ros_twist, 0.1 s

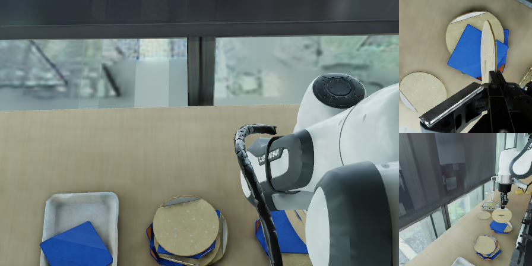R 497 3 178, 0 0 -100, -46 89 0, 3. Camera -10 190 1211, 53 0 -85, -1 -100 0

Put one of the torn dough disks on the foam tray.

twist: {linear: {x: 0.002, y: 0.009, z: 0.002}, angular: {x: 0.00, y: 0.00, z: 0.00}}
gripper: {position: 0.003}
